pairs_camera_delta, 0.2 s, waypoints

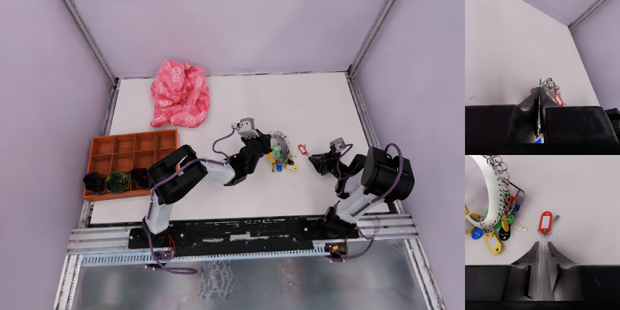R 323 9 1031, -57 -59 57, 82 -44 35, 15. L 134 -72 980, 36 -73 58, 77 -12 -63, 2. Camera 947, 0 -47 -89

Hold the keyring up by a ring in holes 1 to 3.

R: position x=+0 y=+0 z=+0 grip=+1 | L: position x=+4 y=-1 z=+5 rotation rx=+0.6 ry=+5.7 rz=-2.9 grip=-2
